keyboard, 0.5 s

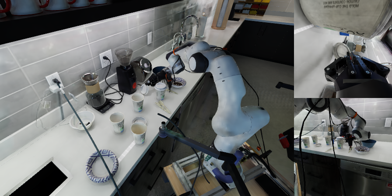R 1 657 969, -82 24 -51, -17 -97 -19, 9. Camera 743, 0 64 77, 100 0 0

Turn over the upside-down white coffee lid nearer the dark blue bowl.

> d1 f4 w2 k2 e1 x9
